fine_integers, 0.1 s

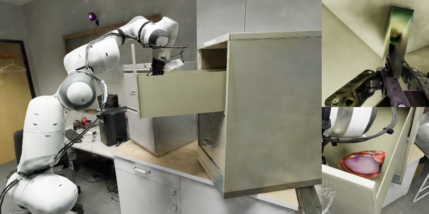R 591 -21 553, 13 47 -87, -99 0 -15, 20. Camera -170 -598 659, 80 55 -23, 56 -83 -5
59081,-2117,55320,-19280,18584,3304,2013

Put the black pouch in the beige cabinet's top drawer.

59117,-2103,55308,-19288,18585,3296,445
